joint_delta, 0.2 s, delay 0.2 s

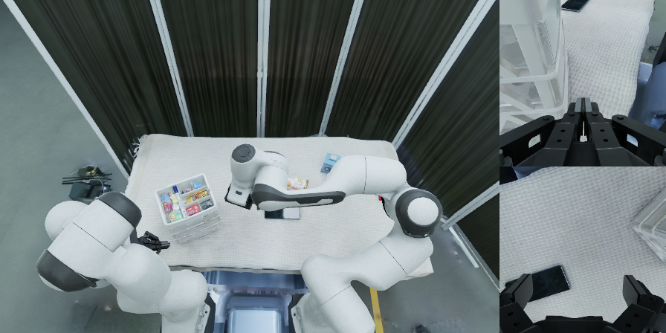R joints -60 63 110 -139 -58 98 -123, 339 16 254, 1 -1 -100, 34 94 0, 85. L joints 4 1 56 -162 -44 112 121, 218 351 109, 30 -77 -57, -93 -36 0, 1. Camera -161 -24 1243, 56 3 -83, 3 -100 -2

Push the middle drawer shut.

R500502500500500500500499 L565392558538660457382554
